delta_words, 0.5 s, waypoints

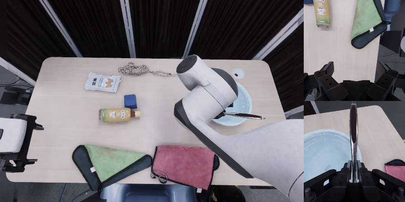R 300 615 198, 61 77 -19, -27 -2 -96, 11. L -344 475 49, -1 100 2, 4 2 -100, 85. Camera 793, 0 93 37, 100 -1 0

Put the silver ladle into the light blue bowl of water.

R right 64 up 4 away 59 tipnear 2 ccw 1 tipright 12 close 11
